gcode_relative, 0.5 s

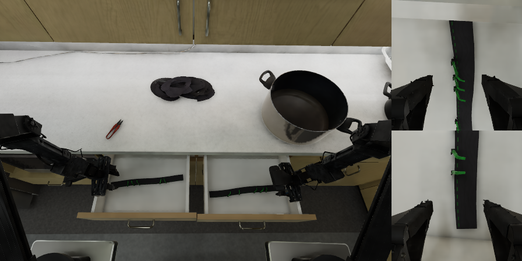R 277 -357 -90, -4 25 -97, 100 9 -2, 50. L 292 325 -75, 1 -19 -98, 100 7 0, 48. Camera 97 -4 766, 46 -1 -89, 1 -100 1

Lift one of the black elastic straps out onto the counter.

T1 G91 G1 X-0.3 Y0.3 Z0.1 A0.0 B0.0 C0.0 S49.8
T2 G91 G1 X-0.3 Y0.9 Z-14.3 A0.0 B0.8 C2.7 S47.3
